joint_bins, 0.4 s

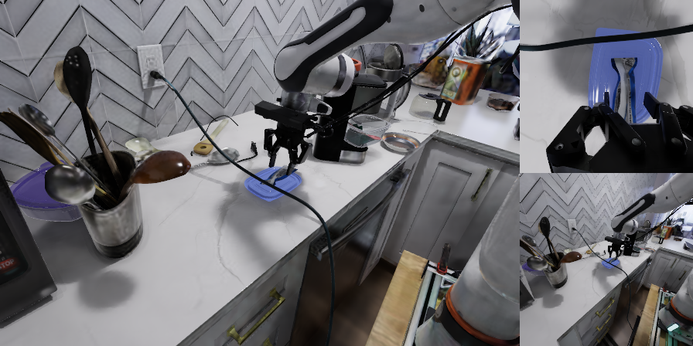R joints -11 0 -6 -128 16 126 64, 107 505 43, -22 2 -97, 2 100 1, 56. Camera -510 156 469, 70 47 -53, 59 -81 6

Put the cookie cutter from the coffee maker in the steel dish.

126 108 124 161 114 80 128 116
